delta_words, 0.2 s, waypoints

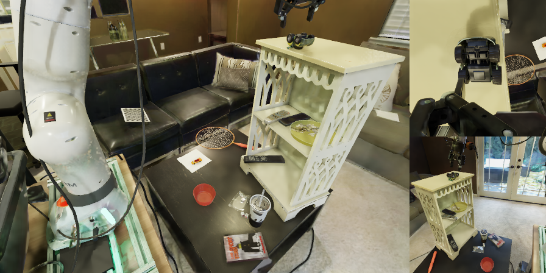R 293 92 736, 13 96 26, -96 18 -19, 83. Camera 912, -1 59 81, 100 2 0

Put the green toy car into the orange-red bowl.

R right 24 away 15 tipaway 1 ccw 5 tipright 1
